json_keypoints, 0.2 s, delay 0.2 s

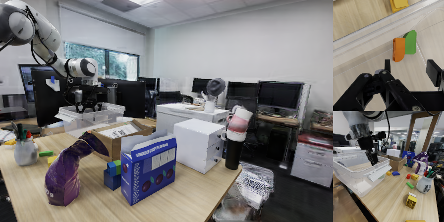R 603 276 99, -21 -24 -95, -91 39 11, 56. Camera 143 -584 359, 80 56 -21, 59 -81 6
{"arm": {"points": [628.8, 304.8, 212.8, 638.0, 261.4, 94.9, 568.2, 291.4, 103.1]}}

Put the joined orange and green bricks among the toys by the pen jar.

{"arm": {"points": [629.9, 302.3, 190.4, 634.8, 257.6, 72.8, 566.2, 289.6, 82.5]}}
